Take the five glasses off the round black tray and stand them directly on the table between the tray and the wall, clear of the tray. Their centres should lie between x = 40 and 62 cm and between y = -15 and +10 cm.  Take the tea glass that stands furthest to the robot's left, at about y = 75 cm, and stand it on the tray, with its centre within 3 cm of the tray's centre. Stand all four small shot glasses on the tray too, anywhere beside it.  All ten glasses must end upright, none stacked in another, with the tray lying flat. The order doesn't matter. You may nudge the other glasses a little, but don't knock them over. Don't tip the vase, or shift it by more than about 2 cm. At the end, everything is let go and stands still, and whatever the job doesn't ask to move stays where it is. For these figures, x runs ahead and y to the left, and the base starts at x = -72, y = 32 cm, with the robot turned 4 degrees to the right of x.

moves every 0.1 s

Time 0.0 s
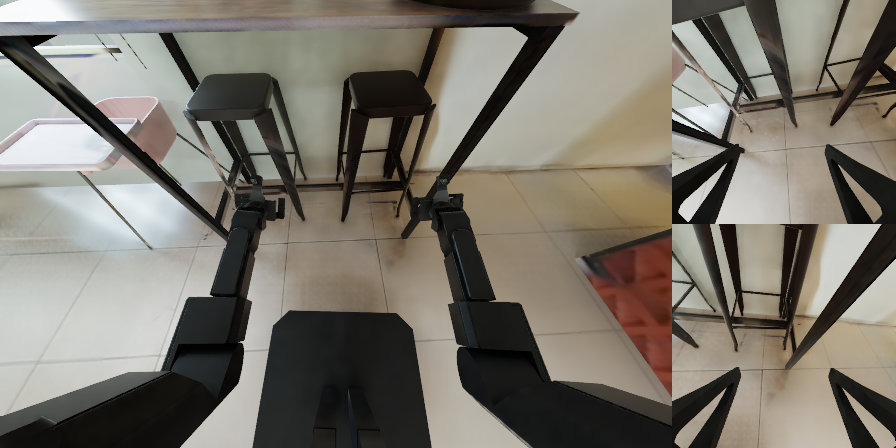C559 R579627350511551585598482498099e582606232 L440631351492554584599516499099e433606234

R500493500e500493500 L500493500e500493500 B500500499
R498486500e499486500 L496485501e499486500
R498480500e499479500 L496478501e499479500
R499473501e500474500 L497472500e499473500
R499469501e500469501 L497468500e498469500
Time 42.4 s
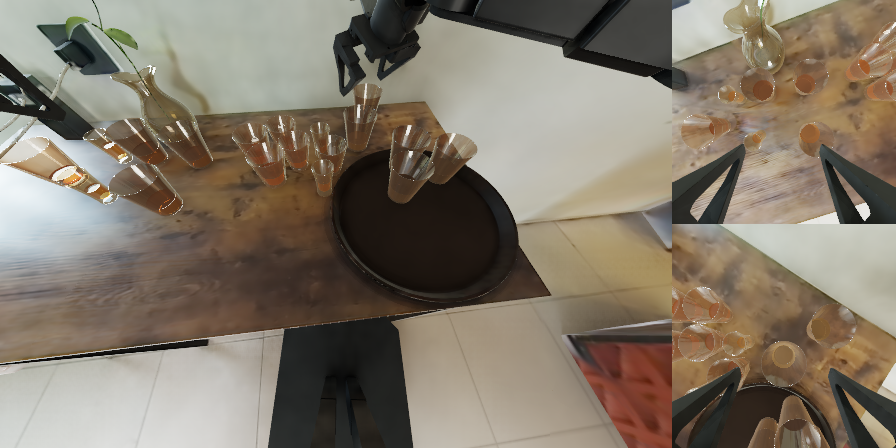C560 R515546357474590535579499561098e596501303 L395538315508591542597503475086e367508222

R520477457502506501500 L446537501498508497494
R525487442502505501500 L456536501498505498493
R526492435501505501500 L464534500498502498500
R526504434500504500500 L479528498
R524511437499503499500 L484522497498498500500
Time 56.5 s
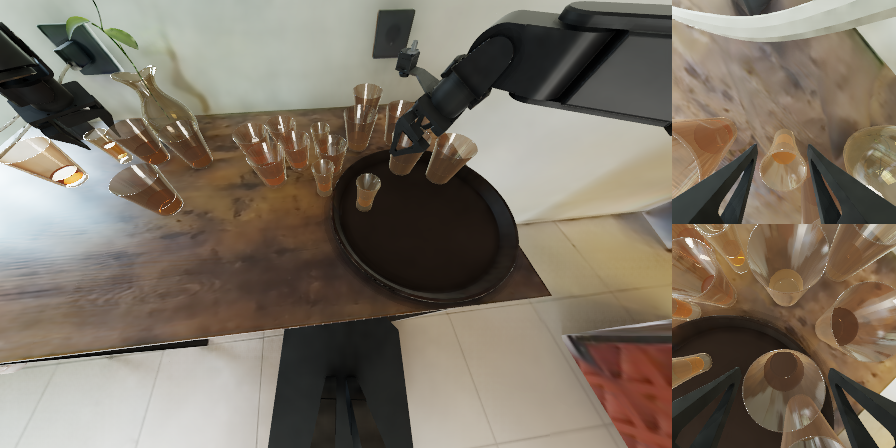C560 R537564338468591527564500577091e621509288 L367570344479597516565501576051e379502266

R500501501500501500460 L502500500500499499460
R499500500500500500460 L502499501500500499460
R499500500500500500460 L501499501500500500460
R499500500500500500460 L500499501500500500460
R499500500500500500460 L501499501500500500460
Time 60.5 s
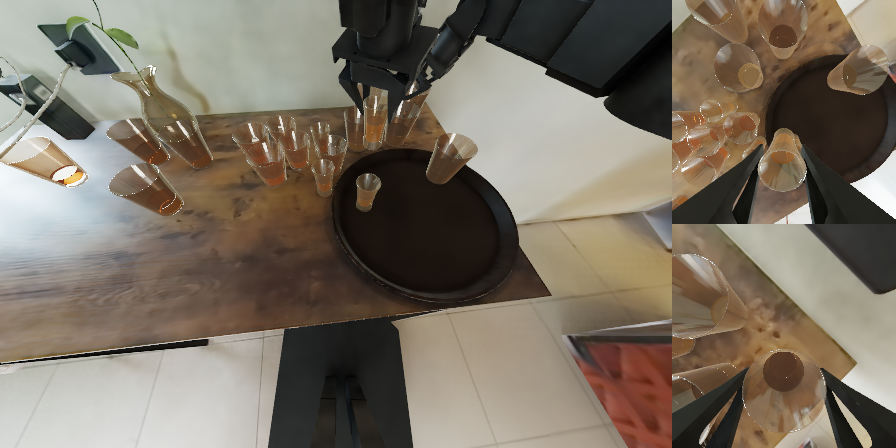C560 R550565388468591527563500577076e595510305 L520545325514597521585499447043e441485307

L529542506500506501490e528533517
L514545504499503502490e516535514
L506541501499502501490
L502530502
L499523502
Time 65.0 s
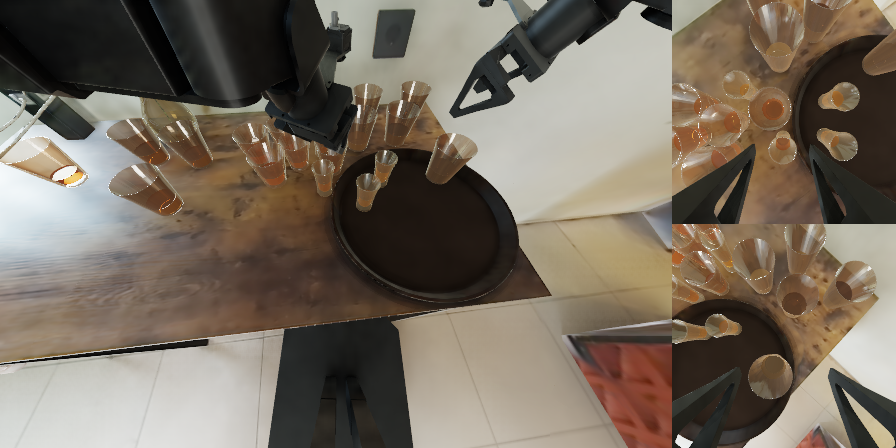C560 R558546337468590529565499576098e633504272 L497555322521591536587500450062e416499303

R499528472497498499500 L497501496
R500521485 L497500496
R499510494 L497500496
R500505497 L497500496
R500503498 L497500497
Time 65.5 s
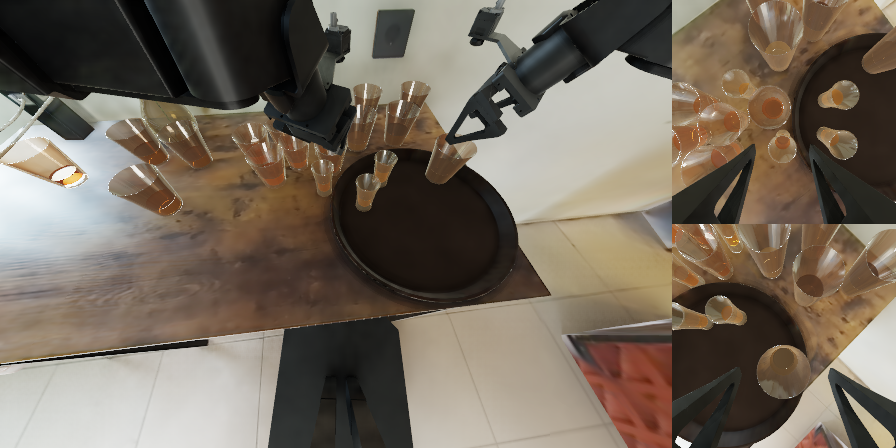C560 R557552331468591528564499577098e635506269 L497555321521591535586500450062e416499303

R500503499 L498500498
R500503499
R500503499
R500502499
hold
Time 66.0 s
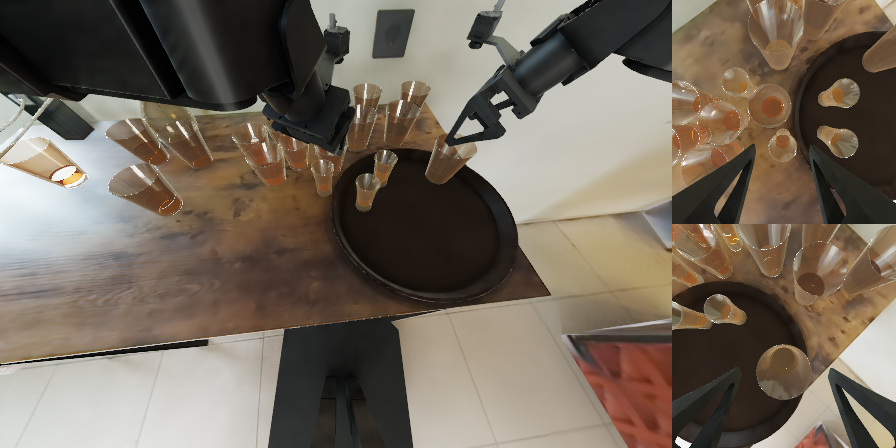C560 R557553331468591527564500577098e635507270 L496555321521591535586500449062e416499303

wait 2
R499505500 L500504500
R498511500 L500508499
R498521499 L499517498
R498525499 L499524498
R499523499 L499528498
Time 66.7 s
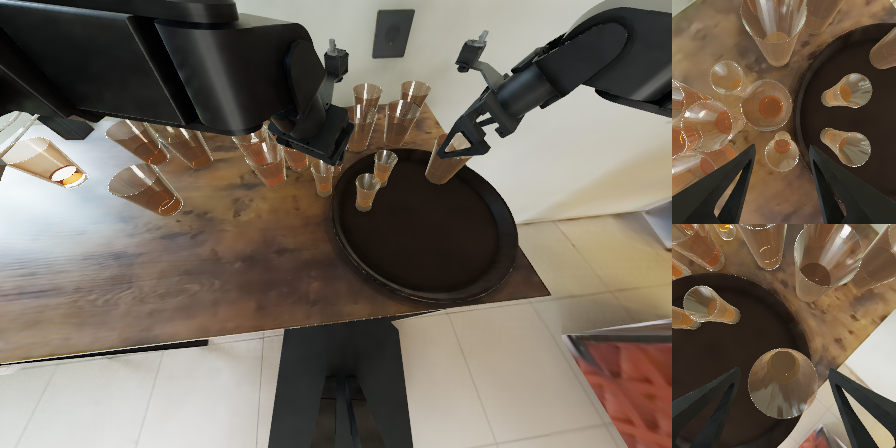C560 R557561331468591528564499577098e635509270 L496562321522591536586499449062e416504304

R500517500 L499527498
R500507502 L500520499
R501501502 L500515499
R500498503 L500506501
R500498503 L500502501
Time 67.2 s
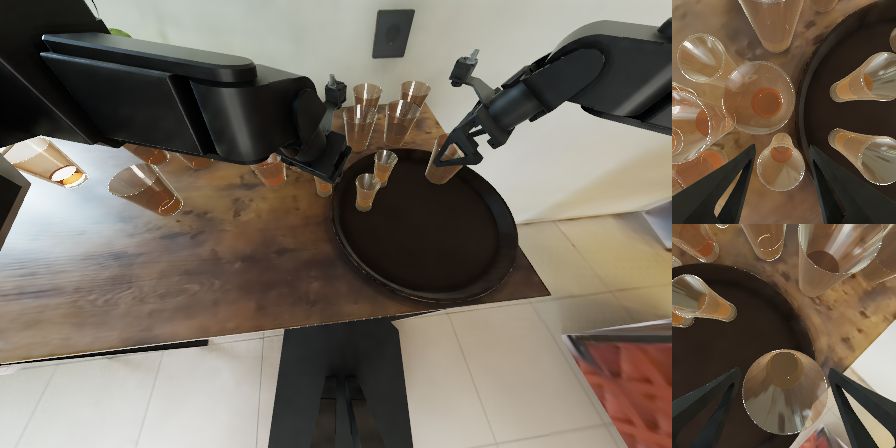C560 R557565331468591527564500577098e635511271 L496569320522591535586499449062e416510305

R500498503 L500500502
R500498503 L500500502
R500498502500500500460 L500500502501500501460
R500498502500500500460 L500500502501500501460
R500498502500500500460 L501499501500500500460
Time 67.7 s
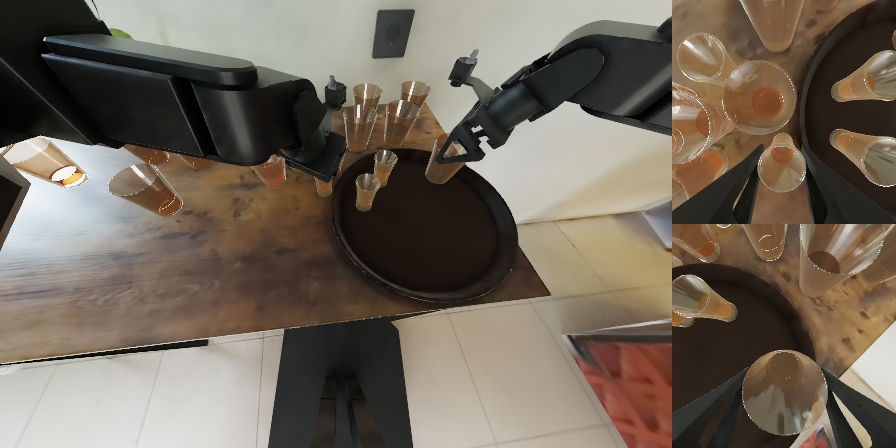C560 R557565331468591527564500577076e635511271 L496570320521591535586500449043e416510305

R500498502501500500460 L501499501500500500460
R500498502501500500460 L500499501500500500460
R501498502500500500460 L500499501500499500460
R500486504502500500490 L501487504502499499490
R499474507504501501490 L504475506503500498490
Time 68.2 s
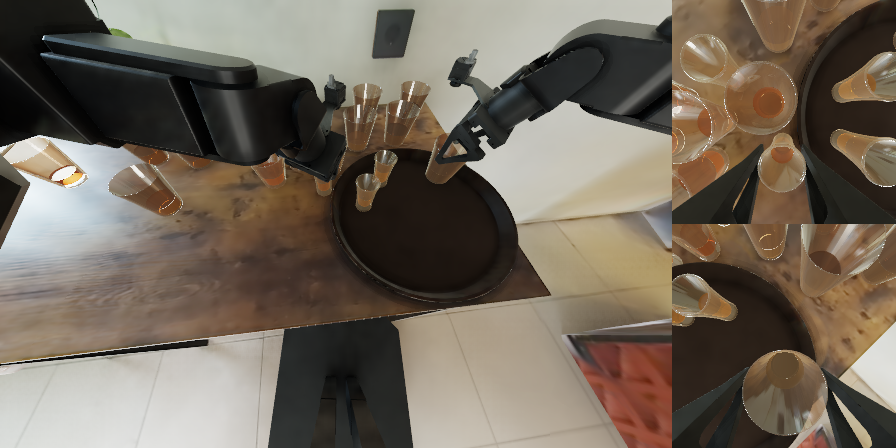C560 R557564331468591527564500577076e634510271 L496568321521591536586500450043e416508304

R499463507505500501490 L504464507504500498490
R498455505505500501490 L504458505504500497490
R500461509503500501490 L504455501502501498490
R500468513e498494502 L505453497501502498490
R504479528e493497510 L513452490503507498490e501476494
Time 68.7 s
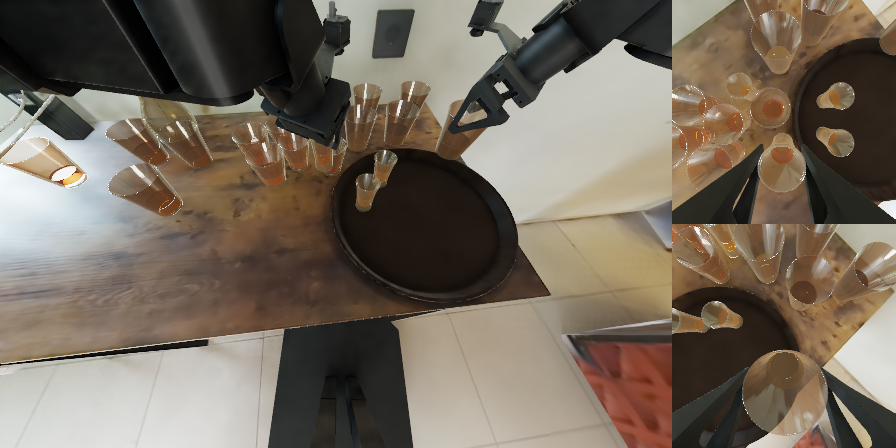C560 R557550335468590529563497578076e633506272 L497551321522590537586500448043e416497302

R505485538 L518456482502511498490
R509493548 L530468470503518498490
R511494553 L539478458503523499490
R512502550499503500490 L544497448500527500490
R512510544498503500490 L544509445499529501490
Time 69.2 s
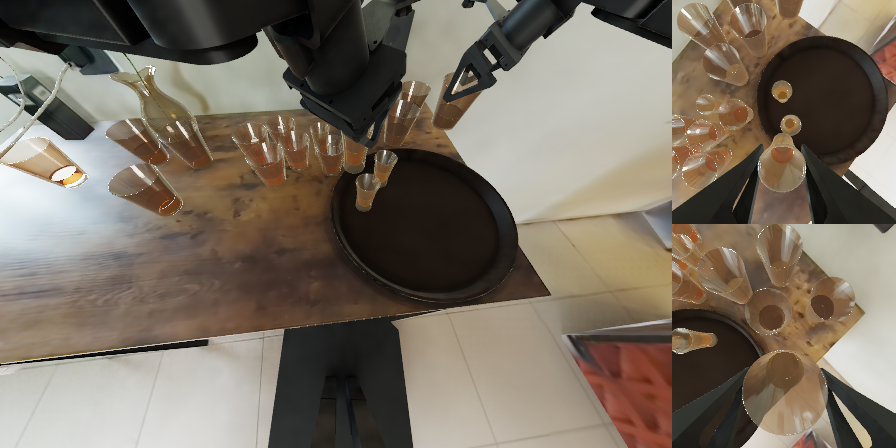C560 R560548357467590529562498578076e626506282 L512541305534589530565501424043e424493305

R511525531498503499490 L538520448498527502490
R509537520497503499490 L533527451497524503490
R506538507496501499490 L524533463498518502490
R504528504 L519536472499514501490
R502515501 L509536480498509502490
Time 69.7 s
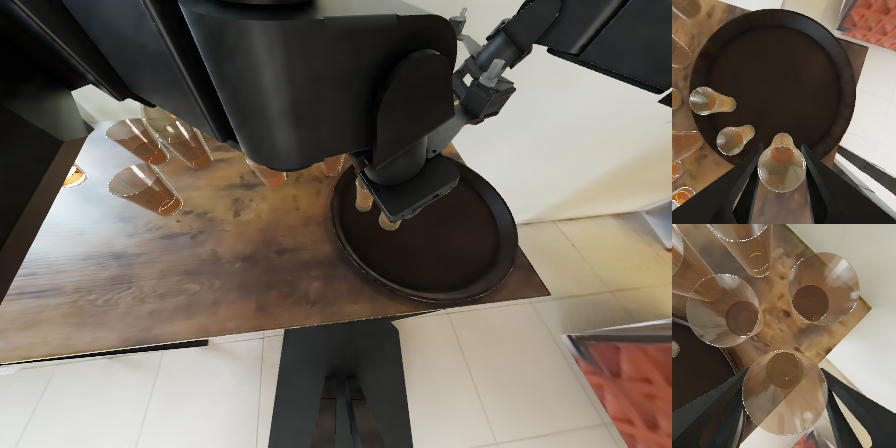C560 R563561364469591527564499577076e622510287 L525554289539591517540500409043e440499311

R501511500 L506532485499507501490e515526508
R500511499 L502525489500504500490e509523505
R500510499 L500523489498503501490
R500506498 L501515491499503500490
R500503498 L501511494
